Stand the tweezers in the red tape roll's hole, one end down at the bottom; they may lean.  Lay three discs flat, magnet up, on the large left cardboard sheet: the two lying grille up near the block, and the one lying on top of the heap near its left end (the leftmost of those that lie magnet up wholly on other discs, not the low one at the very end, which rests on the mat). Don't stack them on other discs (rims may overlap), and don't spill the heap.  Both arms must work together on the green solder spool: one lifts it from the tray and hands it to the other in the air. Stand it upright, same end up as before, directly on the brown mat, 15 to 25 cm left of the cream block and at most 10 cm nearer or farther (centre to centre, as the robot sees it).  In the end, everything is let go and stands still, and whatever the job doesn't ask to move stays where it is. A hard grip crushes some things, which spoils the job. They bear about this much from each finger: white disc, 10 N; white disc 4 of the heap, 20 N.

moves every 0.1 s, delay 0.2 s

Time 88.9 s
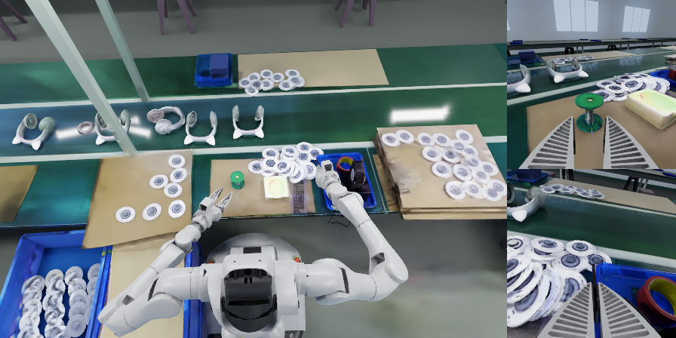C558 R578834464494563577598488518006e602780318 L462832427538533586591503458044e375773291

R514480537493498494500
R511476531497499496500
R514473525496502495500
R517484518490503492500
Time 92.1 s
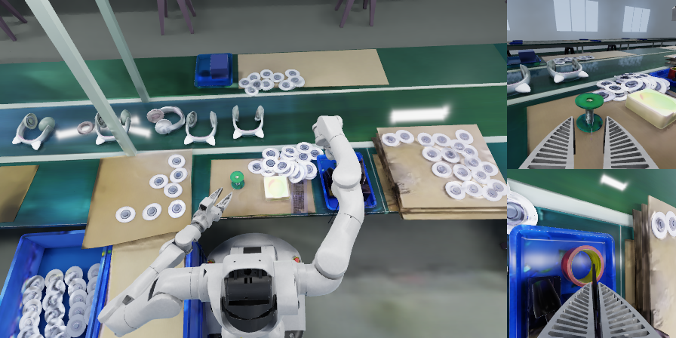C558 R609823463546587515588452505006e573737379 L462832427538533586591503458044e375773291

hold
hold
hold
R500506502
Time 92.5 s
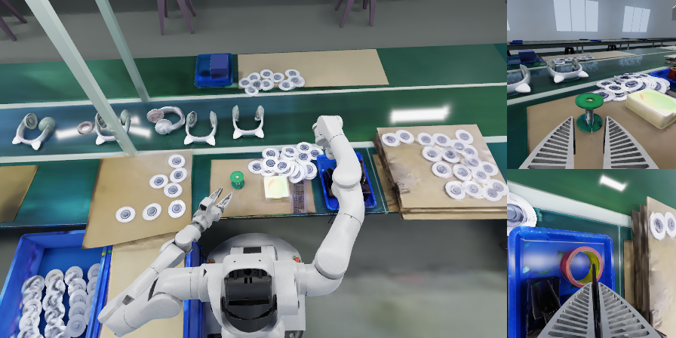C558 R609823463547587516588452505006e573737379 L462832427538533586591503458044e375773291

R501512503
R505520503
R505522503
R503519503
R502516502
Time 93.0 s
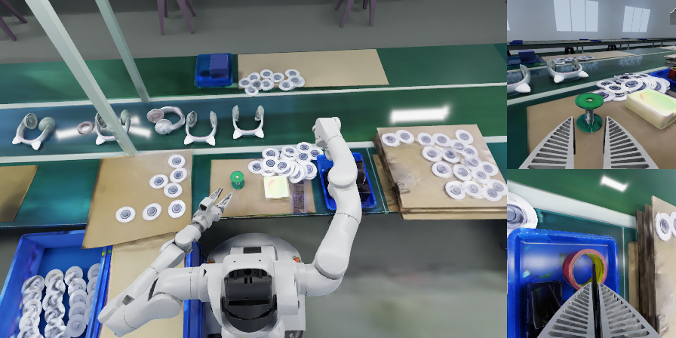C558 R609828465546587516588453504006e570739379 L462832427538533586591503458044e375773291

R502514501
R503511501
R503509501
R502505500
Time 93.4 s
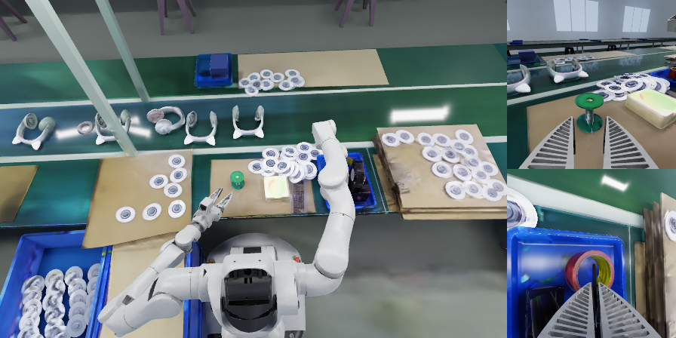C558 R610834466546587516588453504006e564743380 L462832427538533586591503458044e375773291

R502504499
R503505500
R504506500
R503507500
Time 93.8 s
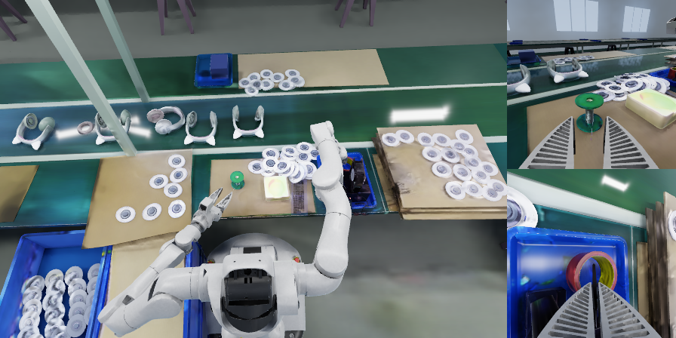C558 R610836467546587516588453504006e560745380 L462832427538533586591503458044e375773291

R503506499
R503504499499500499516
R503502499499500499516
R503501499499500499509
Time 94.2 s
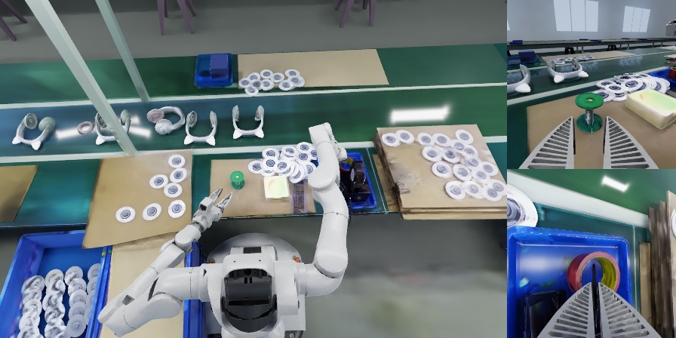C558 R610838467546587517588453504009e558747380 L462832427538533586591503458044e375773291

R503501499
R503500499
R502500499
hold
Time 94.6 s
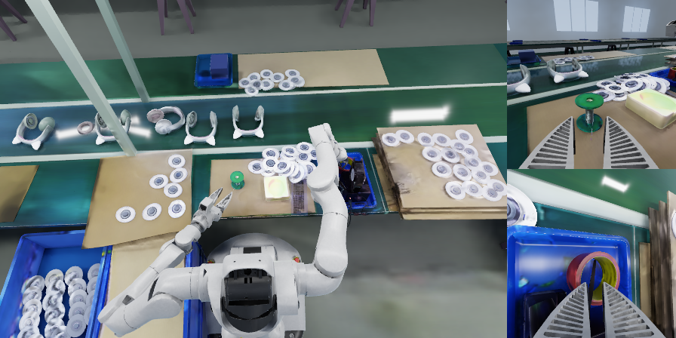C558 R610838467546587517588453505020e557747380 L462832427538533586591503458044e375773291

hold
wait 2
R497496498
R494492497
R490483496
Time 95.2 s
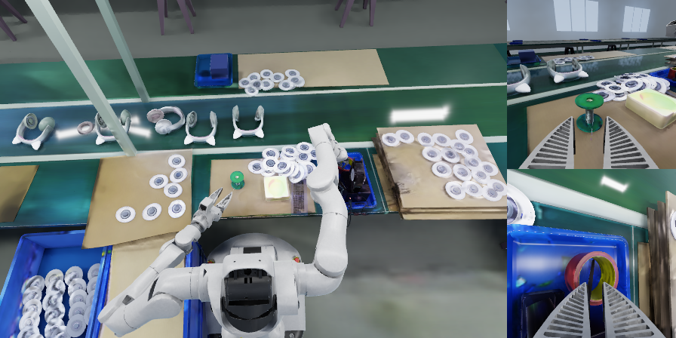C558 R611838466547587516588452505020e556747380 L462832427538533586591503458044e375773291

R486476495
R481473495
R479472496503498500500e437529489
R471470496503498500500e444524488
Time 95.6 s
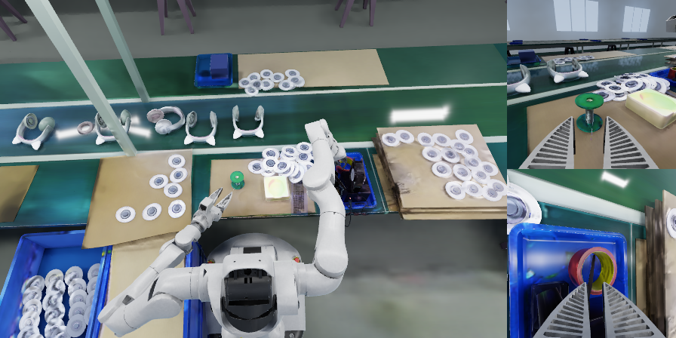C558 R607832464547587513588452505020e551746380 L462832427538533586591503458044e375773291

R466470496e460509492
R470475496
R478476496
R489482499
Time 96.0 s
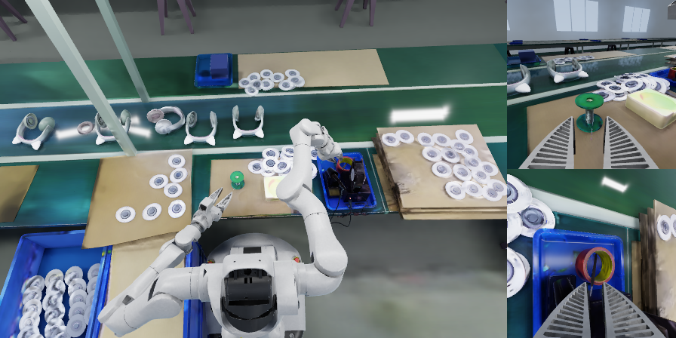C558 R598822462546587516588452505020e535751377 L462832427538533586591503458044e375773291

R497492501
R501496500
R500497500
hold
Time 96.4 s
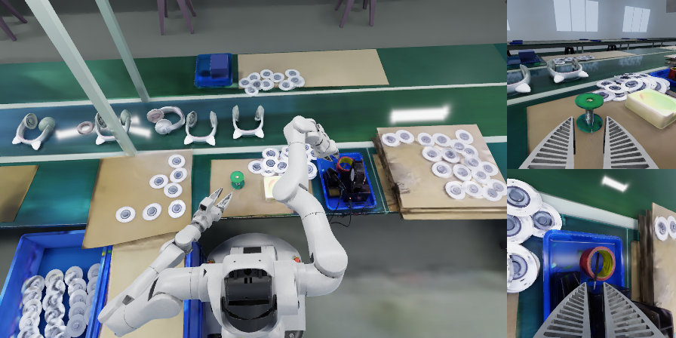C558 R594817461547587515587452505020e532750377 L462832427538533586591503458044e375773291

hold
hold
hold
hold
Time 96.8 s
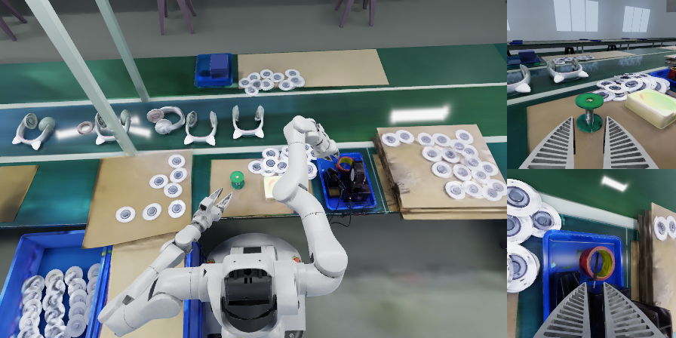C558 R594817461547587515588452505020e533750377 L462832427538533586591503458044e375773291

hold
hold
hold
hold
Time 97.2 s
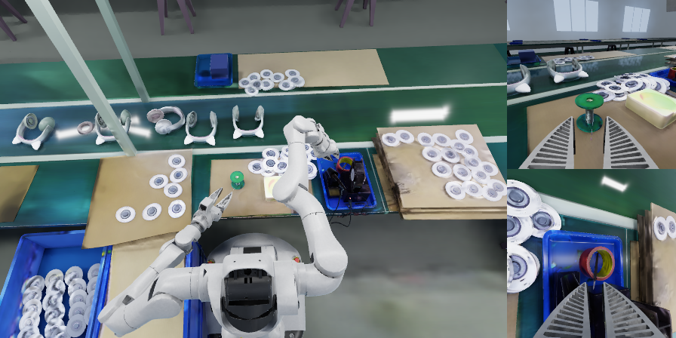C558 R594817461547587515588452505020e533750377 L462832427538533586591503458044e375773291

hold
hold
hold
hold
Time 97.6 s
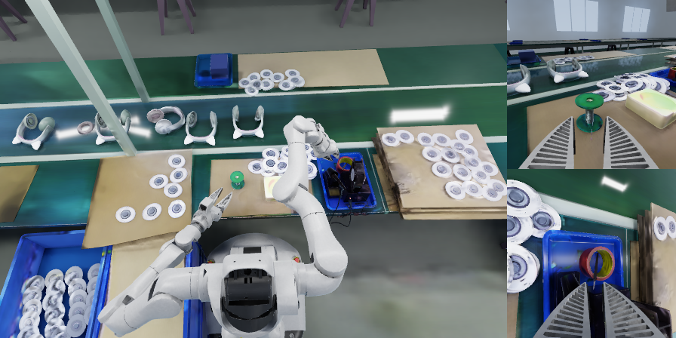C558 R594817461547587515588452505020e533750377 L462832427538533586591503458044e375773291

hold
hold
hold
hold
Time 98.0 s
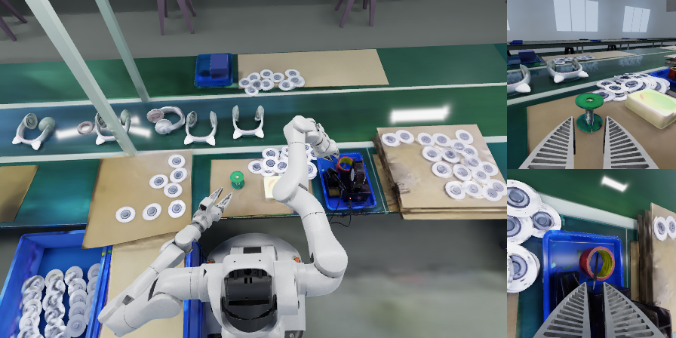C558 R594817461547587515588452505020e533750377 L462832427538533586591503458044e375773291

done
